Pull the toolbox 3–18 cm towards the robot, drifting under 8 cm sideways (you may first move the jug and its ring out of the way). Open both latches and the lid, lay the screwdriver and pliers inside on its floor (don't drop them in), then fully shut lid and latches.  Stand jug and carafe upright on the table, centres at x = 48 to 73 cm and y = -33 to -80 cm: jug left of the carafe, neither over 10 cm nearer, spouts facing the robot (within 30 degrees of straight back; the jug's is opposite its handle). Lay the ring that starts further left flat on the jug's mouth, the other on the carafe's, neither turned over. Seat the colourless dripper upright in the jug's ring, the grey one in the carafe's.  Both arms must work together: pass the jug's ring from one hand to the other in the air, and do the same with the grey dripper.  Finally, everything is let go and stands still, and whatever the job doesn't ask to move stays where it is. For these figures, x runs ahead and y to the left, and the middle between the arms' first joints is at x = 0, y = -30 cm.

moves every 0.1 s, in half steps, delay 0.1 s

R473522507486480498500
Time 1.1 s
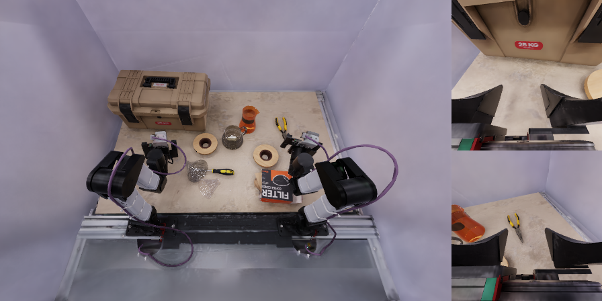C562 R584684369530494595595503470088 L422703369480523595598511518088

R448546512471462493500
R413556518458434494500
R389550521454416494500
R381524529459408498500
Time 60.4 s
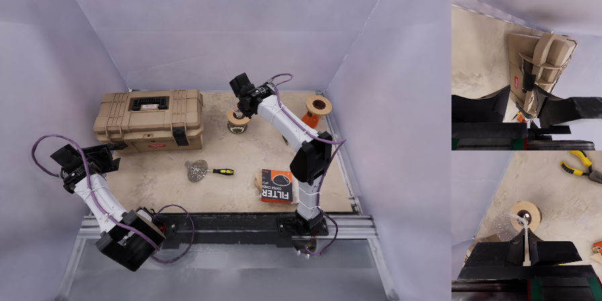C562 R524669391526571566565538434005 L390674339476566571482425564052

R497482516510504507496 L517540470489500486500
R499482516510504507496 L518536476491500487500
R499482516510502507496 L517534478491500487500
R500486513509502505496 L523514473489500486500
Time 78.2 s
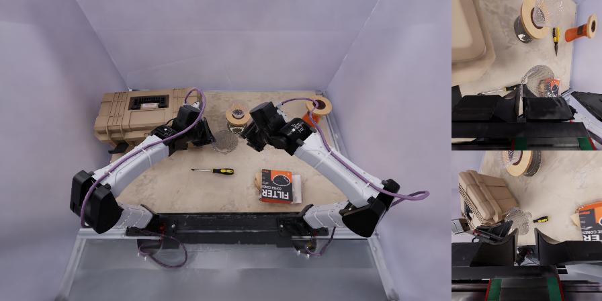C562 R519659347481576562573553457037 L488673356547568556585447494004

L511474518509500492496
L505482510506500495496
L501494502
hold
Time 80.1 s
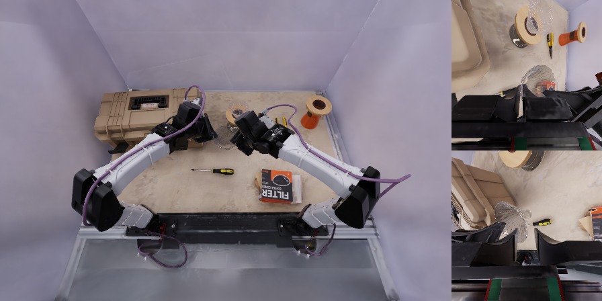C562 R511670348483577562576550459037 L490670359549564559583444492004

R506502508505504497500
R505502506
R503502503
hold
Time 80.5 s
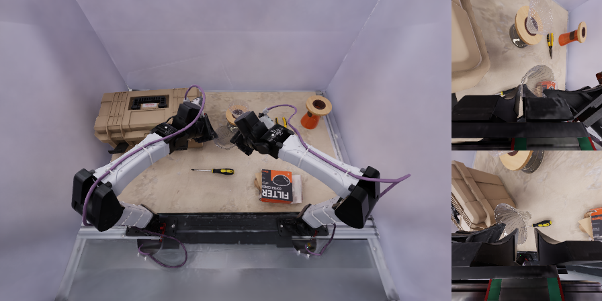C562 R511670349484576563576550458037 L490670359549564559583444492004

hold
R502500501500502500463
R500500500499500502463
R500500500499500502476
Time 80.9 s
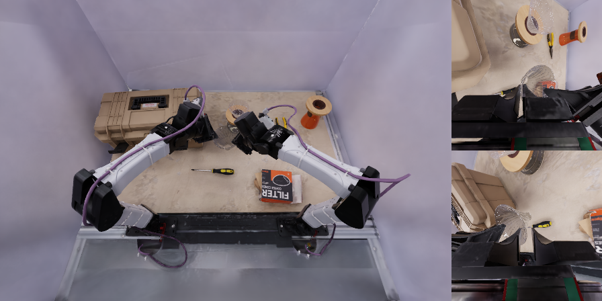C562 R511670350485575564575550458015 L490670358549565558583444492004

R499498498498498501495
R501498498498498499495
R501498498498498499495
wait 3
R499498496
R497498495
R497498497
hold
L500500500500500500526
L500500500500500500526
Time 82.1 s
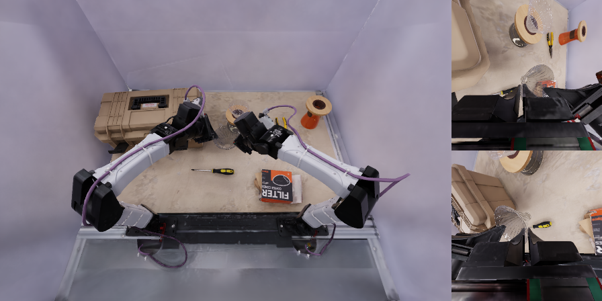C562 R512671350486576564575550458005 L490670358550565558582444492005

R498496499 L499502502500500500522
R496488505505500506496 L499504502
R495486509507502506496 L499504502
R493486508507502506496 L499504502
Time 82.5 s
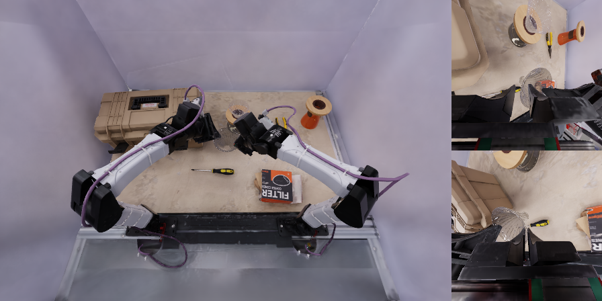C562 R512672348486578561577548457004 L490670358550564558582444492028

R493486508507502504496 L499504502
R495488509505502504496 L490494499497500503500
R498488508505502504496 L480482498
R500490506 L469462499
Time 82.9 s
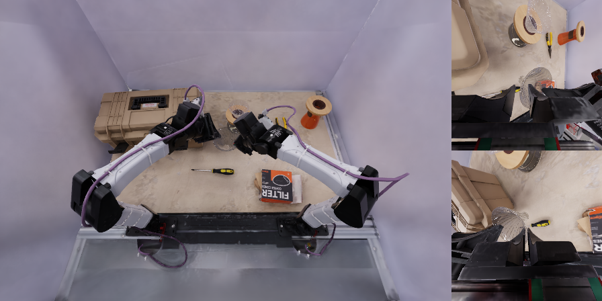C562 R511672348485577562576549458004 L490669358550564558582444492028

R501492504 L460448501
R501494502 L459446496497504503500
R504494501 L465450492497506503500
R504496501 L474468488497508503500
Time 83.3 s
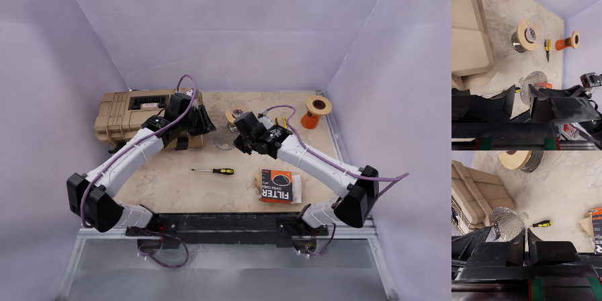C562 R511671349484576563576550458004 L485660362548563561582443494028

R504496501 L481482486494508505500
R504496501 L488494486494508505500
L491498487497506503500
R523492507499506498496 L477500487495492494500
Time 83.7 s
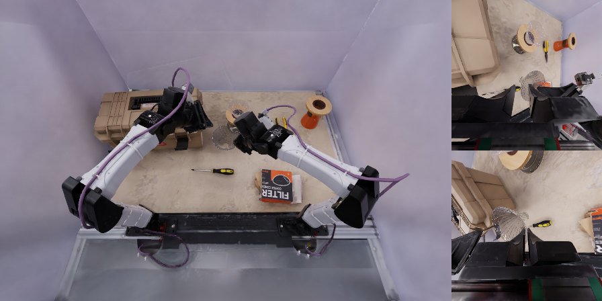C562 R511671349484576563576550458004 L482656362548563561582443494028

R544486513497512497496 L460498488494480486500
R581468529497524497496 L419496484490456470512
R615456543494534498496 L391498480487436459512
R638452554494540498496 L372504480490426451517
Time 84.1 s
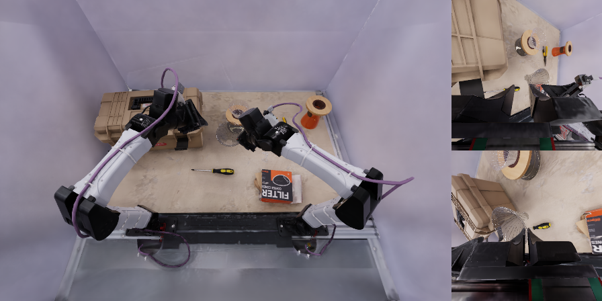C562 R517667353488575565572551453004 L474654361544560566578437505036

R646456556494542498496 L367502483493422448510
R648474555492542500496 L366514489497422447510
R645490552488540498496 L365524491499424448505
R643498551487540500496 L362540492503426447512
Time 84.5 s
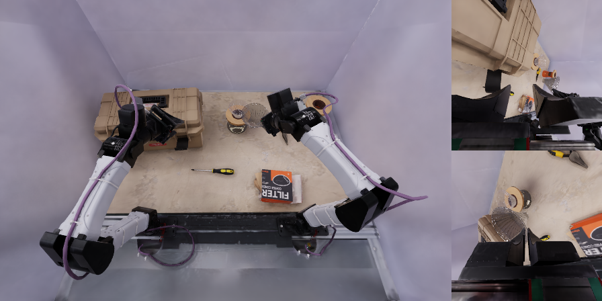C562 R541657365505573568556554437004 L451652357527551582553421532051

R639502552487538502496 L362548492507428448510
R633512559485538502496 L371556491509434450514
R632522561482536503496 L383558492509442455508
R632524562482538505496 L410552494509454463505
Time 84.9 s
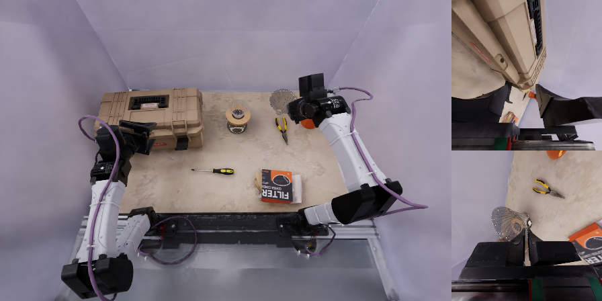C562 R566651375523572566537556426004 L427659355501545590517412544066

R632522562484538506496 L428546495507464469500
R634524563485540508496 L457536498504478478500
R633532565487540509496 L471528500503486484500
R625548558487540509496 L489526501501494490500
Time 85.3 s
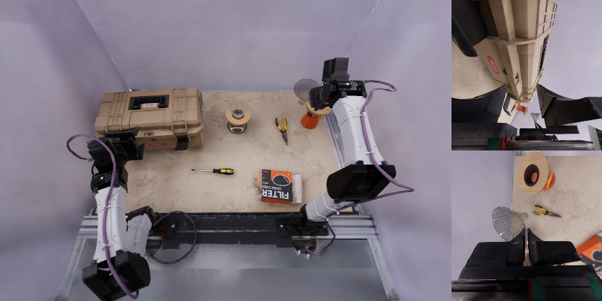C562 R589649386537573558518555419004 L415664353487542590496409542069

R616558553487538509496 L498526499500500492500
R590560540487530509496 L502526499498502493500
R574556533488526507496 L505526497497502495500
R552548520489518507497 L504524499497502497500
